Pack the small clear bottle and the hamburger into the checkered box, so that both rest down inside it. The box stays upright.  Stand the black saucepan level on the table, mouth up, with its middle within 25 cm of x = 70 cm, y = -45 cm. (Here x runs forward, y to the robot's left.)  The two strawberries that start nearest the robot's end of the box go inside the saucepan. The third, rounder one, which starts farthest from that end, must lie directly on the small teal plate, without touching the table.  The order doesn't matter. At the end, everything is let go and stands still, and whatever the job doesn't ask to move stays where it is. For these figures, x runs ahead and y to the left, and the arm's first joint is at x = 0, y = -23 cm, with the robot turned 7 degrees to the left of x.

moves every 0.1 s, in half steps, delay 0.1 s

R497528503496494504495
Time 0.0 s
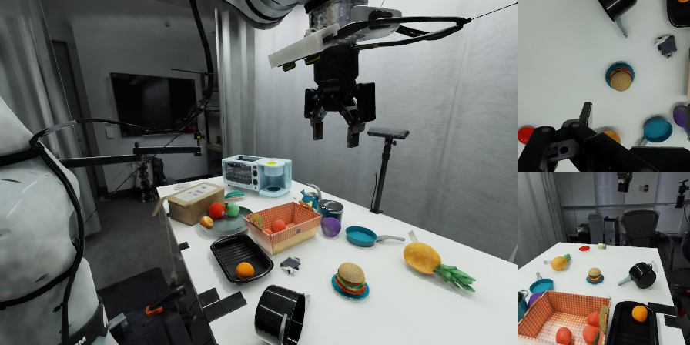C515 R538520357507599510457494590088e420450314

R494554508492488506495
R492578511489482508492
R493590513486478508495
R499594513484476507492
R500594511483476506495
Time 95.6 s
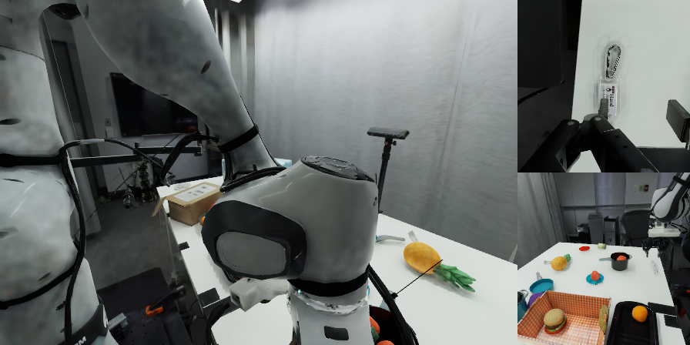C515 R519604304498600501578501563060e443453319

R503494458499494496500
R506494460499494496500
R506494463497496494500
R506494463497496494500
R506494463499496496500
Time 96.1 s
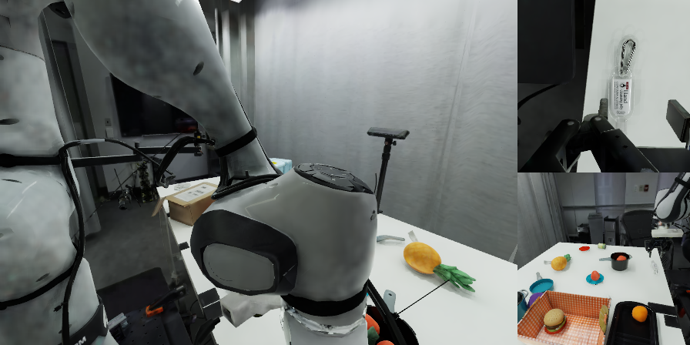C515 R517605301498600501578501563060e443453318

R508492466499494496500
R511490469499494496500
R514488475499494496500
R514488477499494496500
R514488477499494496500
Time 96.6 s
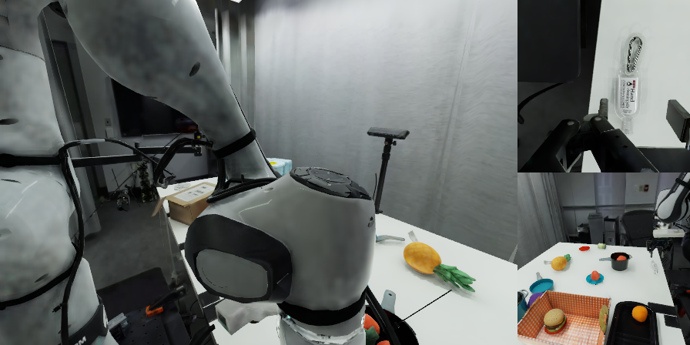C515 R516605299498600501578501563060e443453318

R514488477499494496500
R513490479
R513492484
R508494492
R506498497
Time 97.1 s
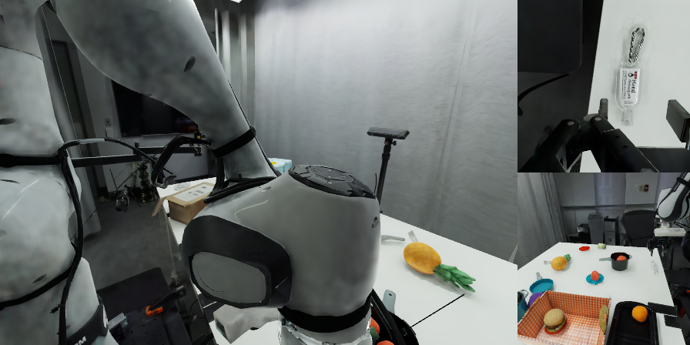C515 R518604297500600501576499565060e443453317

hold
hold
hold
R499532501499504501500
R499556501499508501500
R497566500499510501500
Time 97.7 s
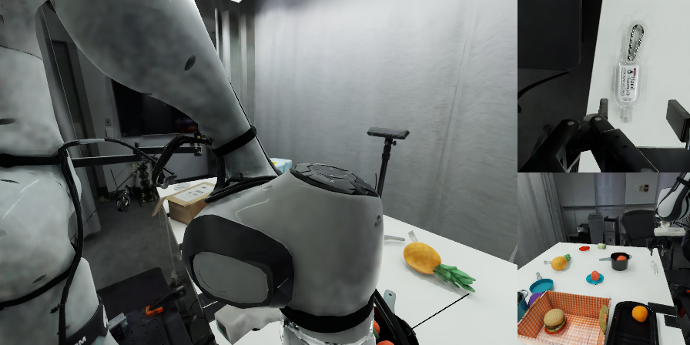C515 R518605297501600502577498564060e445454318

R497576497494506503500
R499574493494504503500
R503566492
R504556490
R504548490
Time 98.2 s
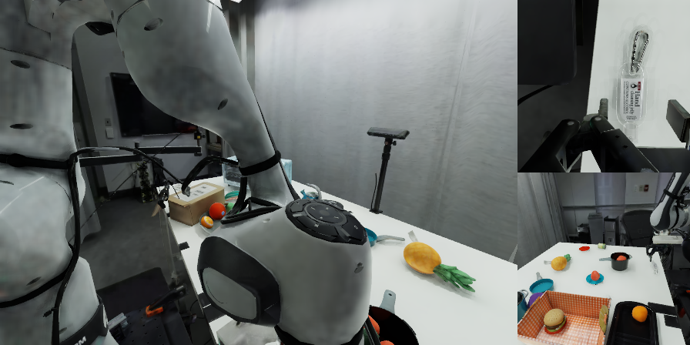C515 R517615297500600500578500562060e455458324

R504540493
R504532496
R503530497
R504530499
R503532497
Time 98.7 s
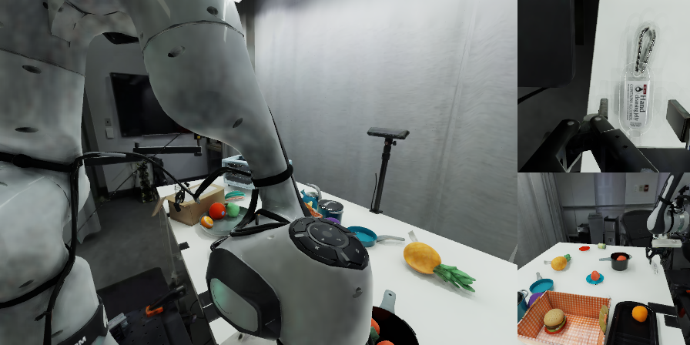C515 R517619297500600500578500563060e460460325

R503530497
R500526497499502501483
R501520499500502500483
R501516499499502499487
R501514499
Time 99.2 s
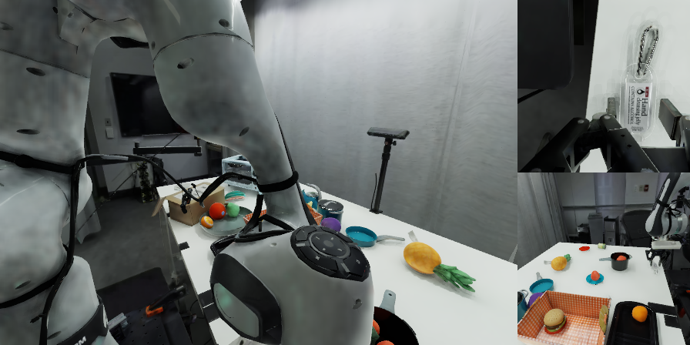C515 R518621297500600500578500563043e462462325

R500514500
R500514500
R500510500
R501506499
hold
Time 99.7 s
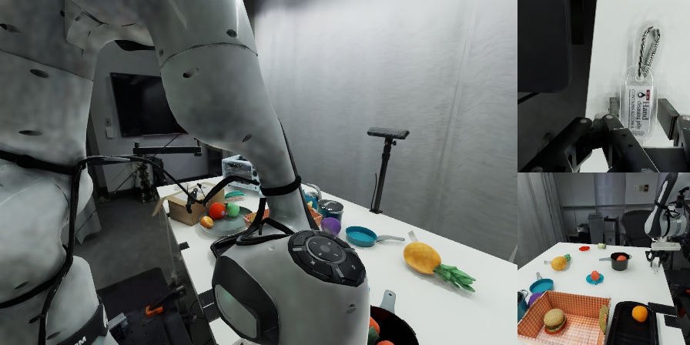C515 R518623297500600499578500562043e464463326

hold
hold
R499496501500500500460
R499498501501500501460
R499498501501500501460
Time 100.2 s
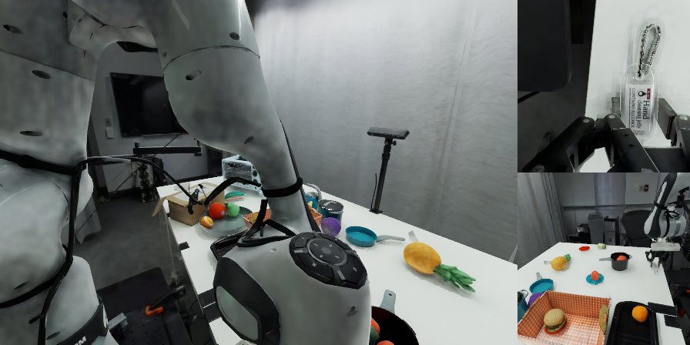C515 R518623296500600499578500562031e464463326

R499498501501500501469
R496498501501500501470
R496498501501500501470
R496498501501500501470
R496498501
R496498501
R496498501
R496498501
hold
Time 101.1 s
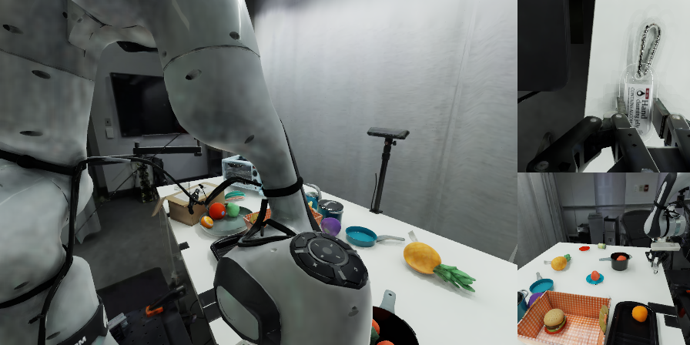C515 R518623296500600500579500562030e464463326

hold
hold
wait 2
R499480501
R497462503
R499436507
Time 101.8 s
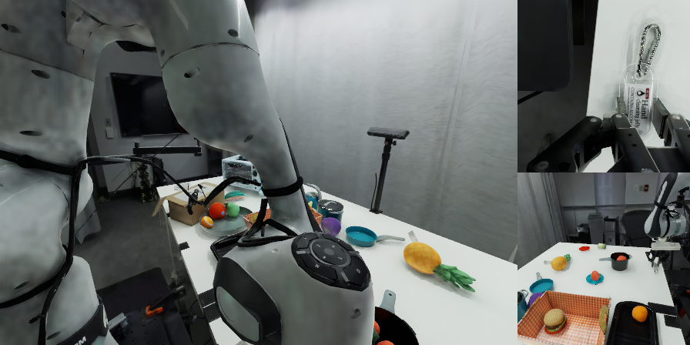C515 R517622296499600500577501563030e461462325

R500416517
R500410540501510496490
R499410558501514496490
R496428581504518496490
R497446596504518496490
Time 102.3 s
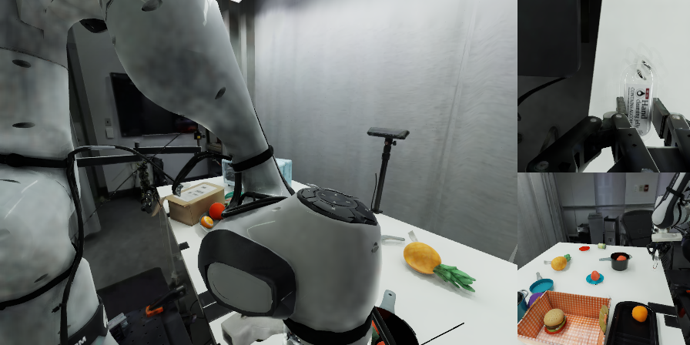C515 R518608299498600498579503562030e449455322

R499462603504518496490
R501474603501518496490
R503480602501518496490
R504482600500518497490
R506480602500518497490
